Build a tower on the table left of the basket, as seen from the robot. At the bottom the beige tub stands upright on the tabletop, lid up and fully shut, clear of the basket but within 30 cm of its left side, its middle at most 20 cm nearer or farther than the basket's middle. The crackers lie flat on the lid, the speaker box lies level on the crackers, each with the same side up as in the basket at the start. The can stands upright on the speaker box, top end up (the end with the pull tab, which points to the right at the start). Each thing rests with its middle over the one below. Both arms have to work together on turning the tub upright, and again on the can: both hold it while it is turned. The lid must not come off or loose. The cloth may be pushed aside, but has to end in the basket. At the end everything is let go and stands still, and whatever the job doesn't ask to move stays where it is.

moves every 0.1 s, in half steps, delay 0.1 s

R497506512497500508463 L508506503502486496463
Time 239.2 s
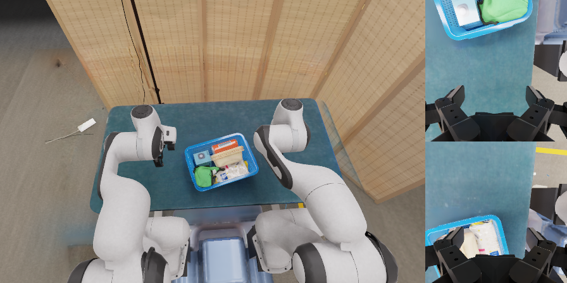C559 R576734375502600498509498400085e585648259 L452732367500600501506501400085e459649248

R492512524497502516463 L516512503505472492463
R484528551492502534466 L535528508507438482467
R476544579489502549475 L551544510510408477476
R473558602486504561484 L563560510508386468485
R474568618481504567494 L566566509506372464494
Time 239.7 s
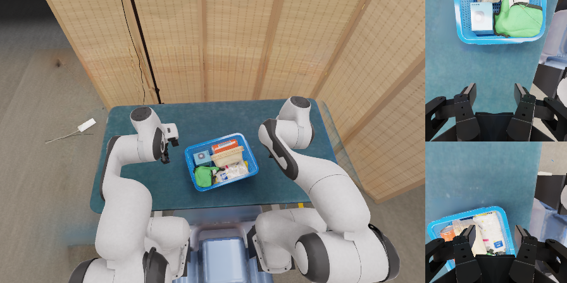C559 R573736379485599496508497400051e586646266 L458734370509599506536503407051e460649248

R473574626481504569500 L566568507503366460500
R475576633481504569500 L564566506499364456500
R475576631483502565500 L562564506493366451500
R475576623483498565500 L560564506490366447500
R477574595498490554500 L558564506484368443500
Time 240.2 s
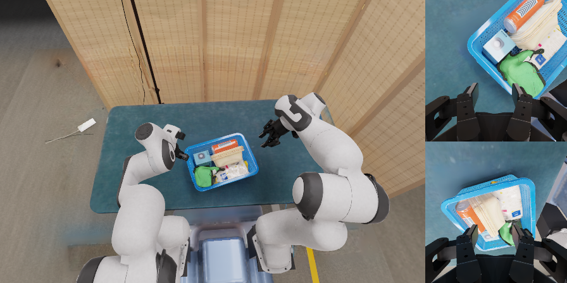C559 R568746398443581490505491401048e588641298 L473745374527594520591482462048e464649248

R481576569513482545500 L560564506478372440500
R484576529532476530500 L566566507470376436500
R486570497545472523500 L570568509467380432500
R483562481555470518500 L571570513461384427500e482462593
R480562475561472514500 L569572513457388425500e488460613
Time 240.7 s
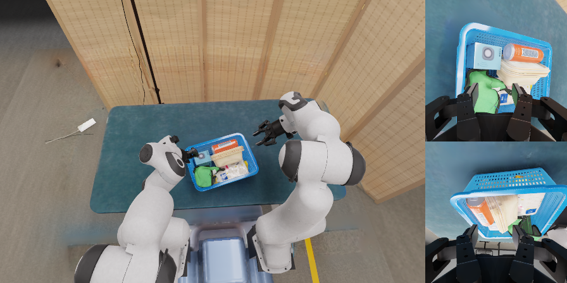C559 R564760407426567490519507402048e584645321 L486754377543582536574444539048e463647253

R467560478557476510500 L565574519449392420500
R455560483552480508500 L564572529448396418500
R453552489536486502500 L561570542447408420500
R456546493524492502500 L561570552449418424500
R472534496512496499500 L555564552460442441500
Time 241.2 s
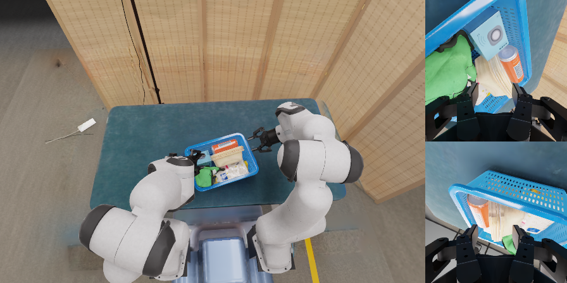C559 R558769404423563500530537412048e583645322 L498765379555568548500442581048e462641272

R484524499508498499500 L543556551471458458500
R494518500 L525542542482476475500
R498514500 L512528533489486485500
R498514498 L502516522495492492500
R498514498 L497508516496494494500
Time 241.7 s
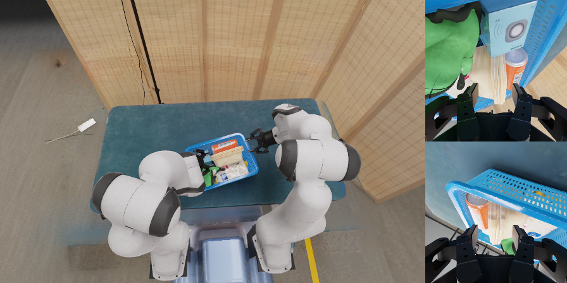C559 R555771404423563501532540414048e582645323 L505773385559563550472458586048e463640290

R498512498 L497504512498494496500
R498510498 L497502510498494496500
R498504498 L495502508498494496500
L498502506
L498502504
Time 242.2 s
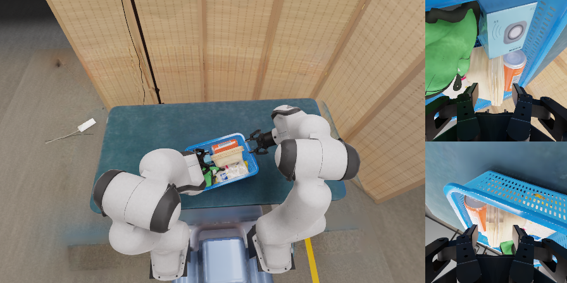C559 R555773404423564502532541414048e582646324 L505773386559563551470459586048e463641292

hold
hold
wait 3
R496502502 L506504502
R490506501 L510508507
R478516502 L521520515
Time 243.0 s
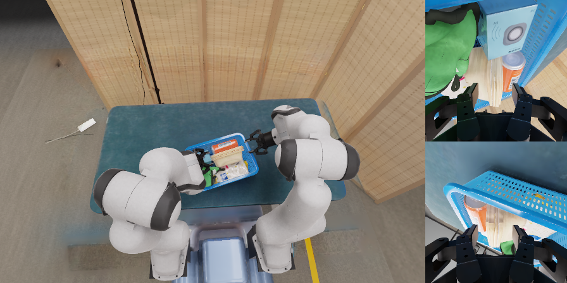C559 R555773404423564502532541414048e582646324 L505774387559562551468460586048e463641294

R466526502 L530530524
R462534499 L534536526
R462538499 L536538527502506504500
R472532500 L529534520502506504500
R484524501 L521526512502506504500
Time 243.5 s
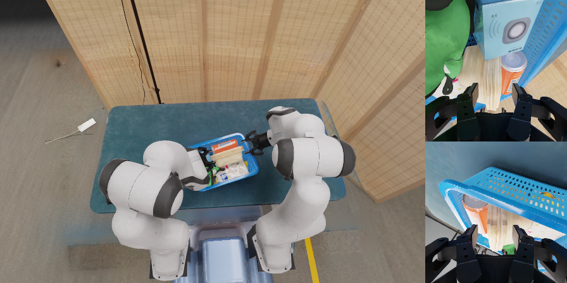C559 R549776404423563502531541414048e580646326 L509777391559562552466461585048e464642301

R492516501498500500460 L516518505502504504460
R496510504500500500460 L514512503502504504460
R496508504500500500460 L512508501504504504460
R496508504500500500464 L510506499504506504465
R496510502500498498473 L510504501504504504473
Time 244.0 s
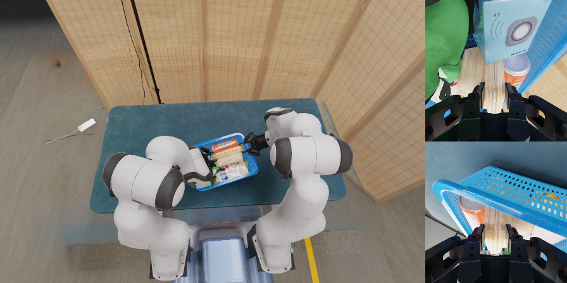C559 R547778404423563503531541414028e579647327 L511780392559562551466461586028e464643306

R496508502500498498473 L510504501504504504473
R496508502500498498473 L510504501504504504473
R496508500 L510504501504504504490
R496508500 L510502501502504504490
R494508500 L508502501
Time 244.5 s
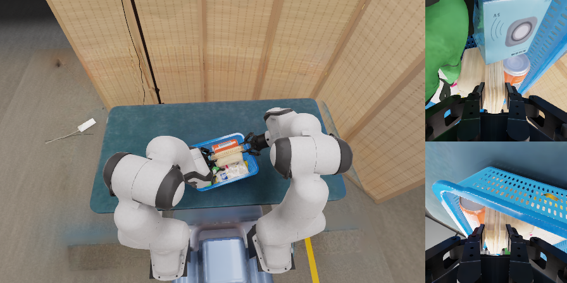C559 R547778404423564503531541414027e579647328 L511780392559562552467460586028e464643306

R494506500 L508502501
R494506500 L508502501
R496498498 L510494499
R496490494 L510486495
R499472488 L513466489
R501452480 L515448481
R504436474494498498490 L518432475498504500490
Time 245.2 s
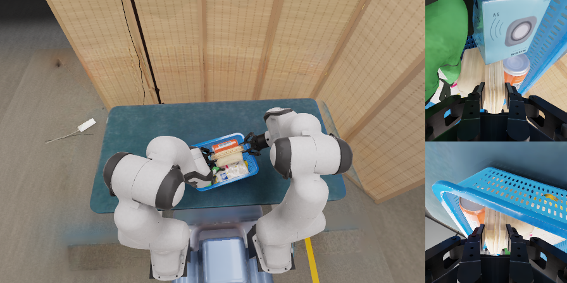C559 R547778404423564503531541414027e579647327 L511780392558563552467460586027e464643306

R504422470490498497490 L518418471494504498490
R504424468482498495490 L518420471486504493490
R502434468474498494490 L516428469479504490490
R500446470466498492490 L512440471473504488490
R498456472463498491490 L512448471467502486490
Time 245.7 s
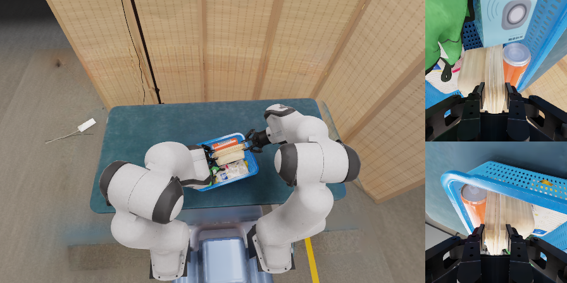C559 R549770403426567499532534412027e581644320 L512772391560566546467467589027e464641298

R494454474470496494490 L510446473477502488490
R494448477480496499490 L508440476487500491490
R487426485505496508490 L501420484514500499490
R485404489527496514490 L499400490536502506490
R466402494547496521490 L478398496555502514490
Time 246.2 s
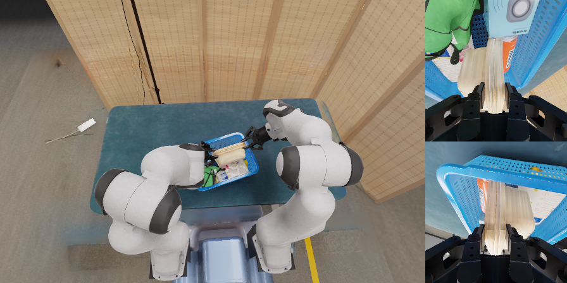C559 R548764403428569494533526409027e582643317 L512766391561568541467476591027e464641291

R448408492560498526490 L460402499567504521490
R416434498566500529490 L427426505573506523490
R389454504570500529490 L401448513574506525490
R369470513570500529490 L380466522576506525490
R360480520570498527490 L374476527577506523490
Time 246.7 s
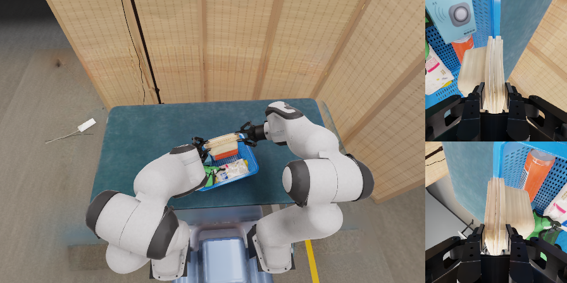C559 R537752408418554519526564427027e583641307 L500754396553554565473438573027e463640279

R358482524570498525490 L372478529577506523490
R356484528570496525490 L369480533576504525490
R355488532572494527490 L371482535576504525490
R357492536572494527490 L373484539576504525490
R367496539568494525490 L383486540570504525490
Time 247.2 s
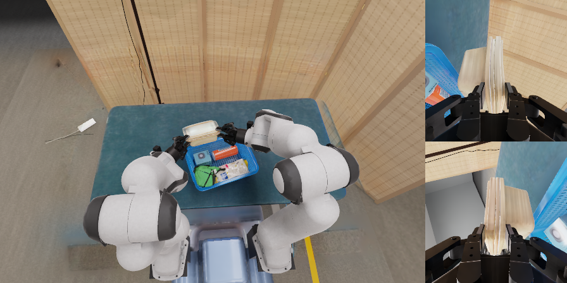C559 R512750414413527540512593464027e577643313 L474751403547526584487408536027e462640284

R373500539565494523490 L389490540565504523490
R404502531549494517490 L420494533549506517490
R432502525535494512490 L448496526535506512490
R463500517522494508490 L479494519522508508490
R481494511514496505490 L499490510512508505490
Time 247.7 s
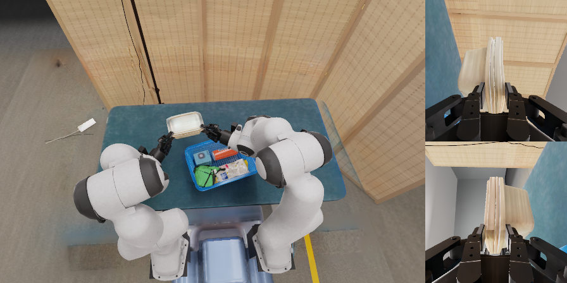C559 R493750419411504545502600495027e567648327 L456750409544503590498400505027e450642301

R492490503510496503490 L508486505508508503490
R492486499508496503490 L510482499506508502490
R494486498508496503490 L510482495506508502490
R494488498506494502490 L510484495506508502490
R494490496506496502490 L513486493504506500490
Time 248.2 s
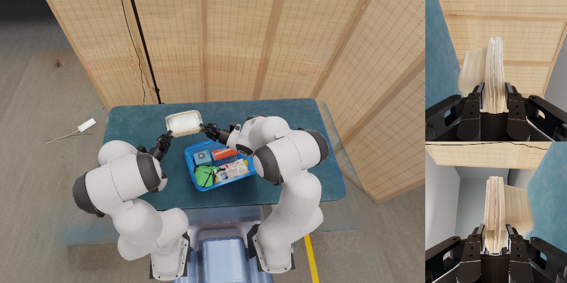C559 R492750420411502545501600498027e566649329 L455750411545501589500400501027e448643305

R496492498504496502490 L515490493502506500490
R496496496 L515492493
R496496496 L515494491
R496498496 L515496491
R496498496 L515496491
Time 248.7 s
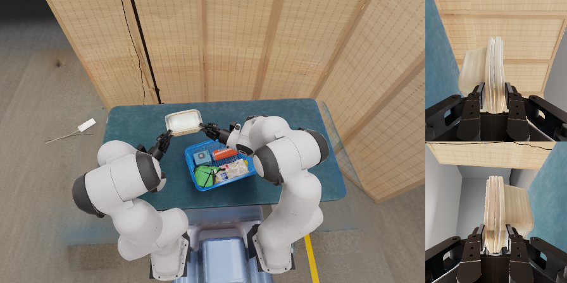C559 R492749420410500544500600500027e566649329 L454749411546500589501400500027e448643305

R496498496 L515496491
R496498496500496500521 L515496491
R496498496500496500521 L515496491
R496498496500496500521 L515496491
R498498498498498502514 L511496493
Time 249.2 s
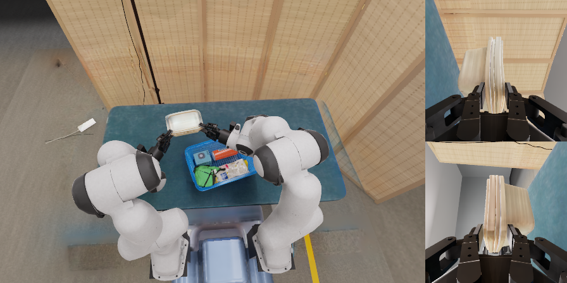C559 R492750420410501544501600501039e566649329 L455749411547500588501400499027e448643305

R510496497498498504505 L503498490
R521496493 L495502488
R545496485498500502500 L468510466
R566494478498500502500 L440516446496500498490
R588492476497496492500 L398524417494500498490
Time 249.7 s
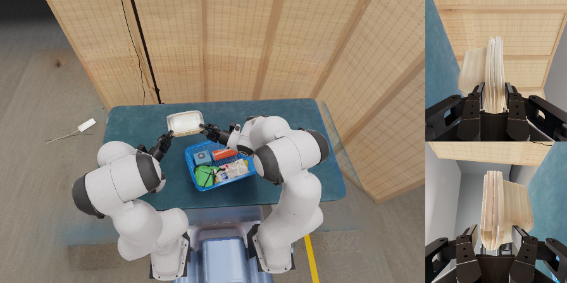C559 R492751418409501541502600501048e567649329 L456749409550500587502400499027e447643304

R602486475495494484500 L361528400492496497490
R608482475494486470460 L343538393492494497490
R608484477491482457460 L343548393492494495490
R602494479489478449460 L356576402494496496490
R595504483490476445464 L368602415494498496490
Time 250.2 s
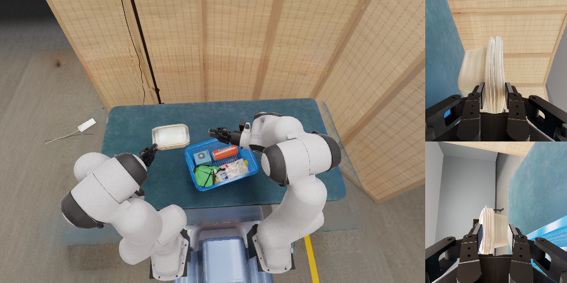C559 R507754413406518529519598502032e573647325 L435753390552504585504400502027e439644301

R589516488490474443473 L386636434494498498490
R587526494490472443482 L403662449494500500490
R586534498490472443491 L430668469
R586538500490472443500 L451664483
R588538502490470445500 L466634492
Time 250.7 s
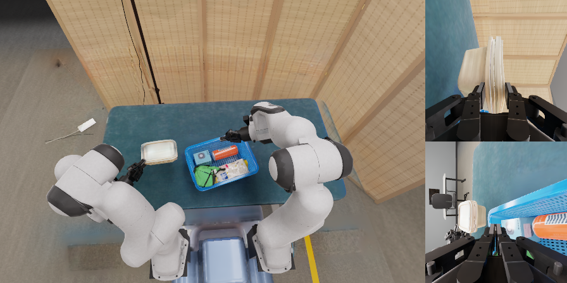C559 R521760407415552504552585508001e576644320 L420772378552507585504400505027e421653312

R586540504490468445500 L474606496500500500490
R576546507490468445499 L476576498
R564554508490468447499 L476554500500496502490
R534562504488468449499 L478536500498496502537
R508568501487470453499 L478528498496494504537
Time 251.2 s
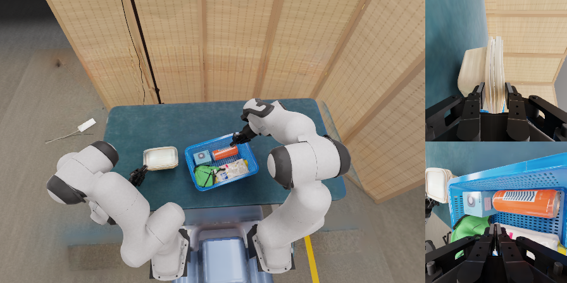C559 R535769403439577480574564522001e575645323 L419786378554507584504400506028e410665322

R486566499489478463499 L478526496494494506536
R476564500492486471499 L476528492489494507528
R483548507495496482499 L471532482485494511519
R493532516501504488499 L466534474479494513511
R502514524503508492499 L455524455479494515500
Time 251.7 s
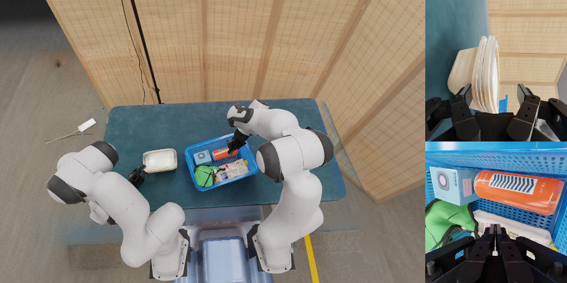C559 R532781398460585465579551533001e569649330 L418788377554510583506400508063e410665321

R508502527504510494499 L448512438479494513500
R508496527504510494499 L452472437481494509500
R508494527504510494499 L458438445483494507500
R508494527504510494499 L469418462486492505500
R506494524504510496499 L478410474488492503500
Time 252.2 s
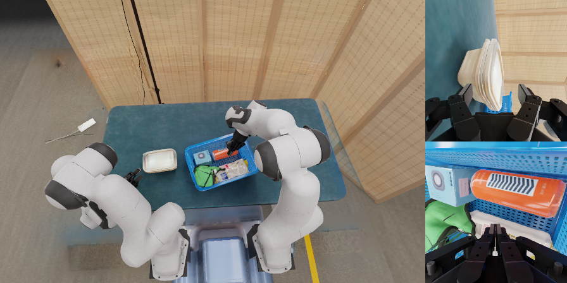C559 R531783398461585465580551533001e568650332 L412784370555518582511402514064e414659316

R507494521504510496499 L487436483490492503470
R507496515502508498499 L491464485490492503470
R506498506 L491492485490492501474
R504498502 L491510485490492501483
L489518487490492501492
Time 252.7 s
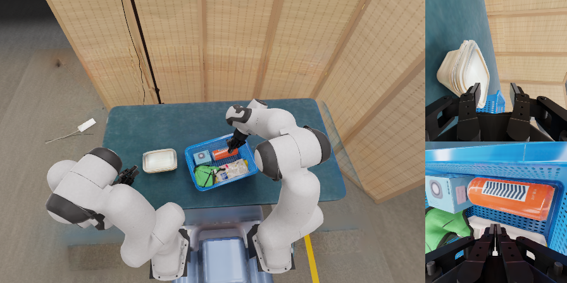C559 R532782401461586468582549530001e568650332 L412772369554519582512402515038e423650306

L487520487490492501500
L485518489490492501500
L485512491492494501500
L490506497496494500500
L494502502
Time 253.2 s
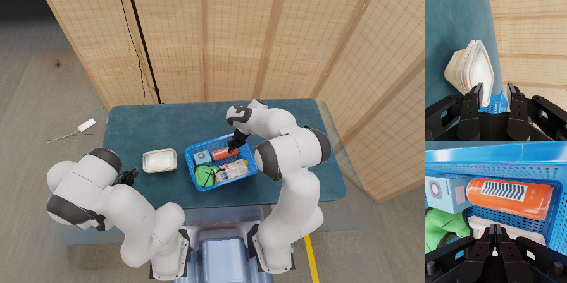C559 R532782401461586468582548530001e568650332 L411774367552522582512403519034e424650306

hold
L500500504
L498500504
hold
hold
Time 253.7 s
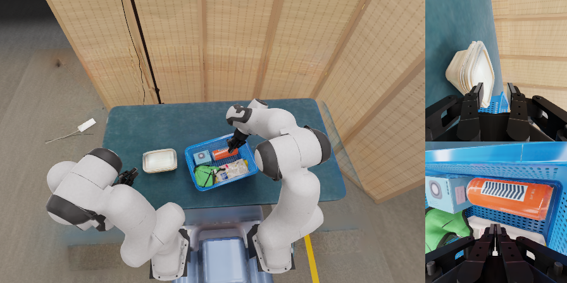C559 R532782401461586468582548530001e568650332 L410774367551523583512403519034e424650305

hold
hold
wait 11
R496508494 L513490513498504506500
R493518491 L524478524493506510500
R483538485 L554450554485512521500
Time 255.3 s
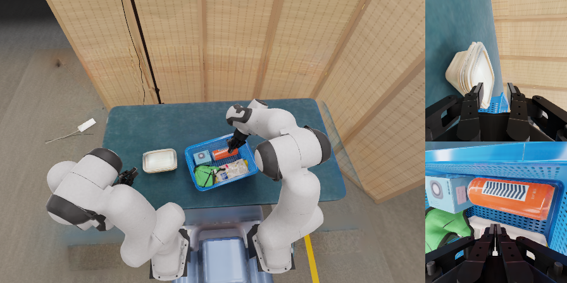C559 R532782401460586468582549529001e568650332 L410774368551523583513403520034e426649304

R475558480 L581422578478516529500
R473568482 L612404588471520536500
R473572484 L634398586469520540500
R480562499 L658420559469522542500
R485548511 L674444534471522544500
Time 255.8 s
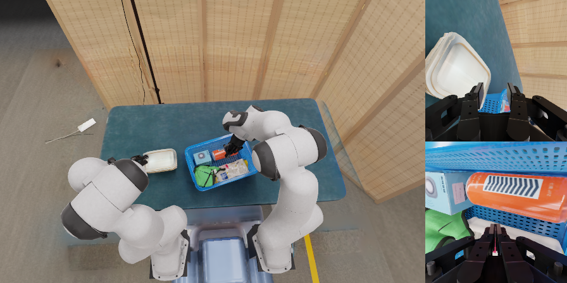C559 R528789396460586468582549529001e566651333 L426764383555546570533411532034e446641292

R488532527 L683470515469524542500
R485522541 L686488505469524542500
R485512547 L686494505469526540500
R483510547 L684496507469528538500
R488508531 L682498509467532538500
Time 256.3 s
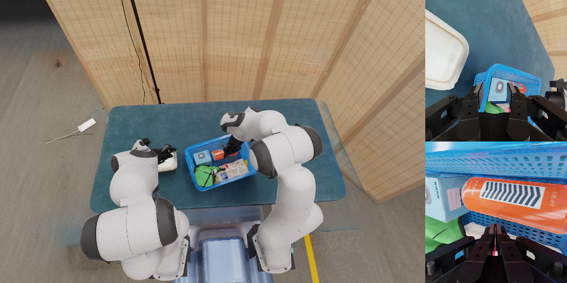C559 R526792398460586469582549529001e564653335 L462760387551571549560430540034e464641275

R493504516 L679498514465534538500
R500508496 L681496525465534536500
R505510484 L684498531466534532500
R505524480 L685512523468530526500
R505538480 L684526513471526520500
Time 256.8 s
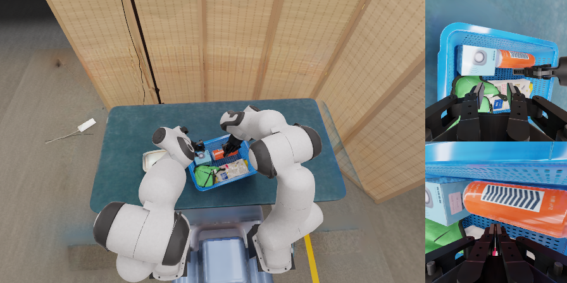C559 R526792399460586469582549530001e564654336 L496759387539589522582455536034e469642275

R503540488 L674550482477520512500
R500542500 L663568455483514507500
R497536510 L649590438490508503500
R497530516 L637604427494504502500
R495522520 L616622446
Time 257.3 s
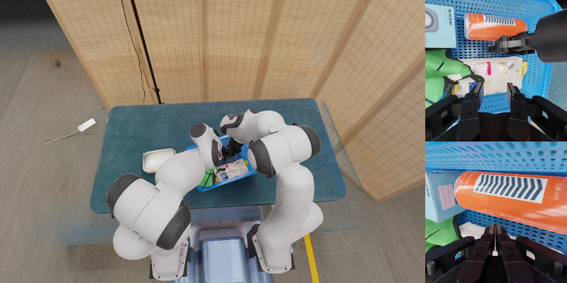C559 R527796396461586468583549529001e563654336 L526768380533594509588466532034e471642289

R494518524 L597636465
R494516526 L573628487494502498500
R494516524 L558618500492502493500
R494518522 L539592513492500493500
R495518520 L531566522496500494500
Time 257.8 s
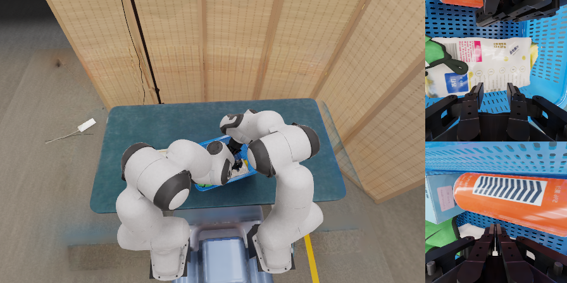C559 R527796396461586468583548529001e563655337 L537788373531595508589468532034e470646312

R495520520 L524540536498500494500
R495518520 L517522543
R497518518 L511516551
R499514514 L504516556
R499508508 L505516548
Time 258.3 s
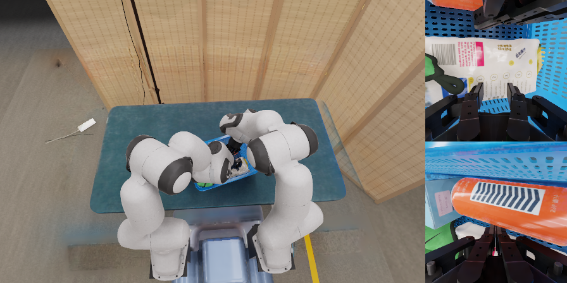C559 R526798398460586468582549530001e563656339 L538793378532594509588467533034e470650322

R500502504 L505514536496506498500
L511502517496506498500
L516488503496508498500
L511476485498508498500
L508466468498508498500
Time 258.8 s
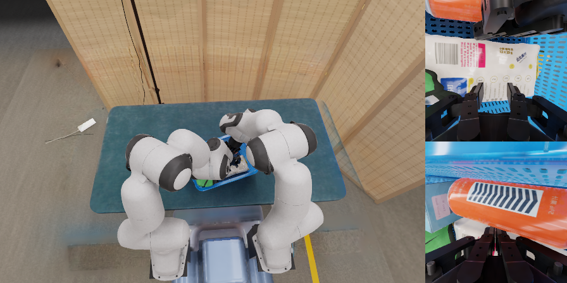C559 R526798399460586468582549530001e563657340 L537793382533594509588466534034e469650323

L493468449498506498500
L477476432498506500500
L467486434498506502500
L464492439500506504500
L475492462500506502500
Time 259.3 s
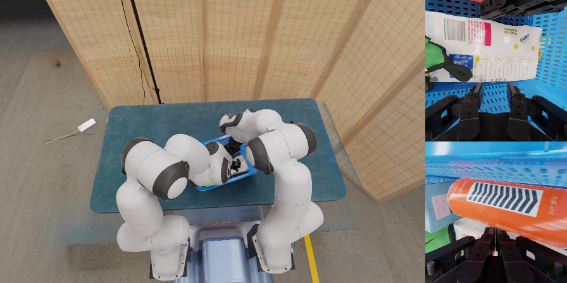C559 R526798399460586468582549530001e563657340 L536790373534594507587465535034e468647317

L485492479502506502500
L496490494502506500500
L502492498502506500500
L504492500
L504492500
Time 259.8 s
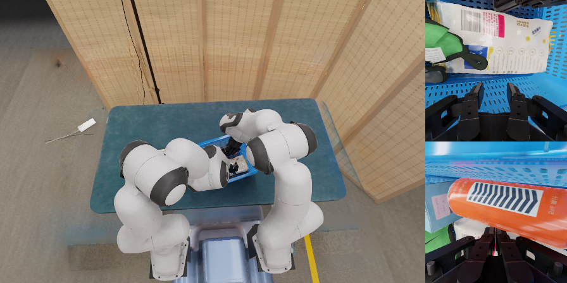C559 R526798399460586468582549530001e563657340 L533790370533594508588467534034e468646313

L504494500
L502494500
L502498498
hold
hold
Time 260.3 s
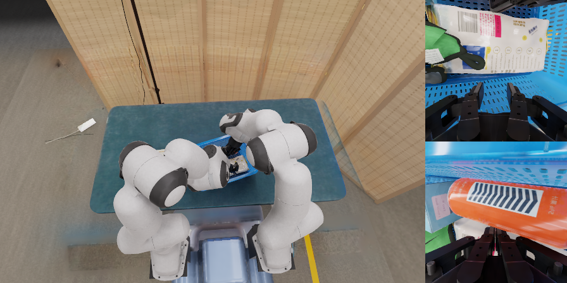C559 R526798399460586468582549530001e563657340 L533789370533594508589466532034e468646313

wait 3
L506506502
L510514505
L522530508
L531546512
L539560515
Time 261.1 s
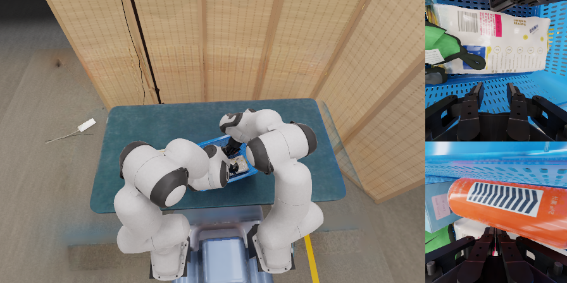C559 R526798399460586468582549530001e563657340 L533790370532594507589467531034e468646314

L541568517
L535566516498496496500
L529560518498494496500
R503498492 L521548519498494498500
R505498488 L517536521
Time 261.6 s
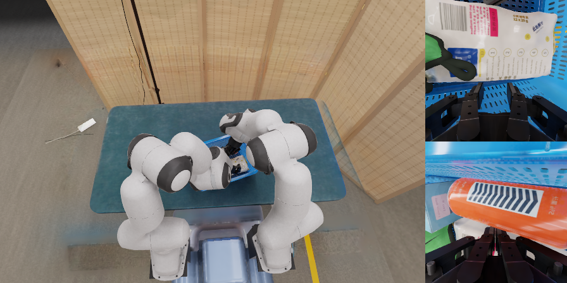C559 R526798399460586468582549530001e563657340 L537798371533594506589467531034e470651324

R508498476 L510526527
R512498469 L506518532
R513498463 L501516536
R515498457 L499516540
R513498457 L499514540
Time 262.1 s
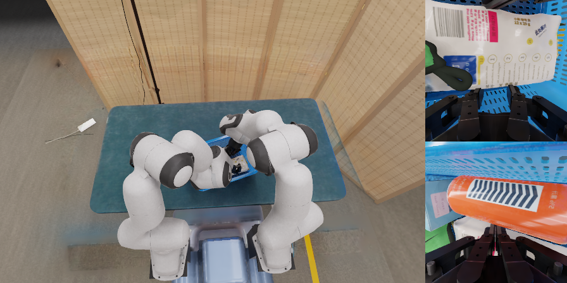C559 R526798398461587470583548530001e563656339 L538800372533594505589467531034e471653327

R513496459 L497512540
R513484459494496502499 L497498540504496498500
R513470461494496502499 L497484540504496498500
R515444461492496501499 L499458542504494498500
R515422463492496501499 L499430544506494498500
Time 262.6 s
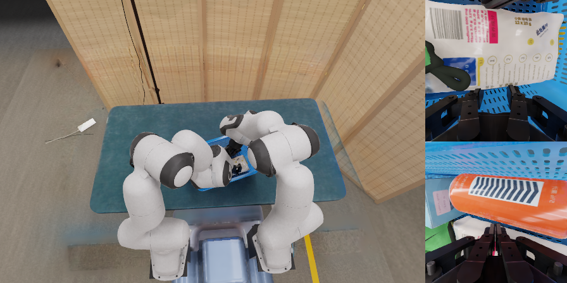C559 R527797398461587472583547531001e564654336 L538799372533594503589467531034e471652325

R517392463490498501499 L499396544508494501500
R517368461488498499499 L497368542508492501500
R505350454488500499499 L484346533508492501500
R492340447488500499499 L470332526508492501500
R462354439486500499499 L437344518510492501500
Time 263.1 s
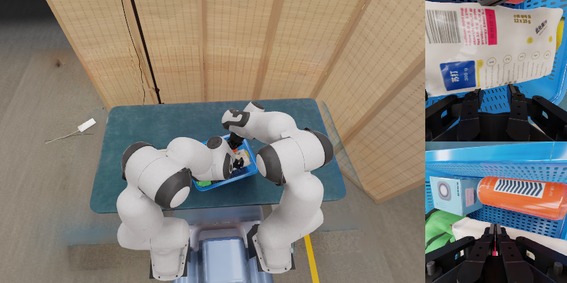C559 R527779399460588473582547533001e569648327 L539783374534594502589467531034e470645309

R436372433486500499499 L407360510512494501500
R402412433486500497499 L367398507512498503500
R378446435486502495499 L339430509512502503500
R362476444484504495499 L323458514512504501500
R351494452484508495499 L314472521514506501500
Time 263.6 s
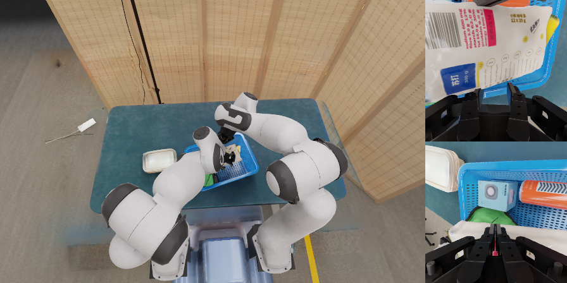C559 R511759395458587475582548531001e572643315 L524764370534594500589468531034e469641278

R349502457484510497499 L310480525514506499500
R346508461482510497499 L310482529514506501500
R344510463482510497499 L310482529514508503500
R342510463482510497499 L309480531514508505500
R340512467484510497499 L311480533514510505500
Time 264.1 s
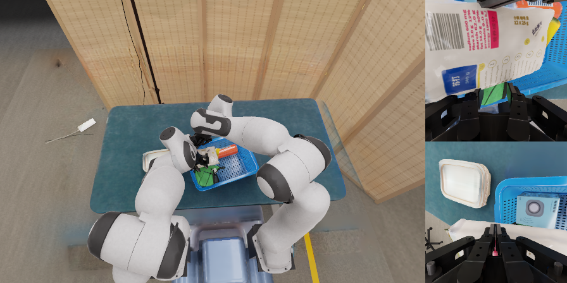C559 R483757392457587478584548526001e564645318 L494763367536593498591466525034e467643267

R338514469484510497499 L311480535514510505500
R341522481484510497499 L316488549514510505500
R344532495482510497499 L319496564512510505500
R351546516482510497499 L330508586512508505500
R353558534484508495499 L336518605508508503500
